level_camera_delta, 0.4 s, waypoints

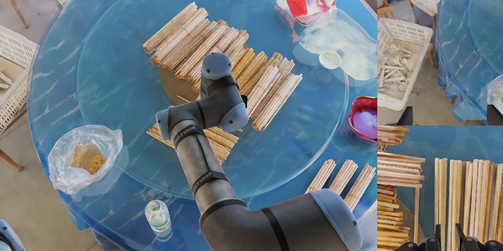R 73 1137 546, 1 100 -1, -46 0 -89, 21. L -625 818 437, 7 87 49, 98 3 -18, 88. Camera 1223, 0 91 42, 100 0 0

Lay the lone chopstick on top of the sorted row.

R413524607501508500501 L500500500500500500501
